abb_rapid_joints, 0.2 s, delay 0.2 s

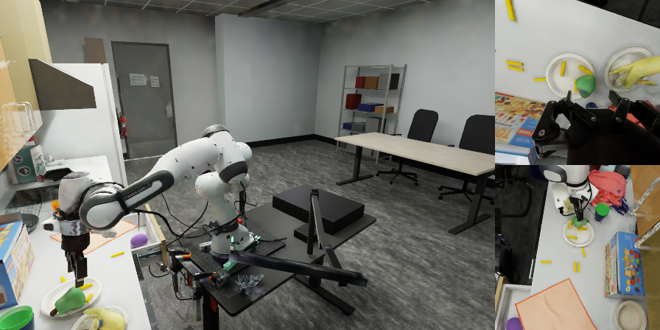R joints 74 47 -79 -112 54 122 -29, 630 62 108, 16 -3 -99, -4 100 -4, 88. Camera 701 971 716, -63 -72 -30, -75 66 0
MoveAbsJ [74.1,46.6,-78.8,-112.1,53.6,122.1,-28.9], vmax, fine, tool0;
g_MoveTo 88.0;

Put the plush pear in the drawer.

MoveAbsJ [69.8,49.2,-72.4,-111.9,56.8,126.6,-30.0], vmax, fine, tool0;
